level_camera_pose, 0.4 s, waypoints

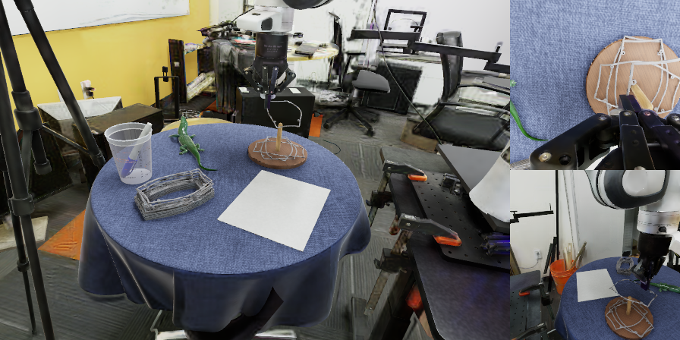R 45 245 736, 0 100 -1, 100 0 1, 2. Camera 378, 3 52 86, 100 -6 0
R511561434500600499600500501002

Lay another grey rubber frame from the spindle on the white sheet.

R514563410500600500588500453000
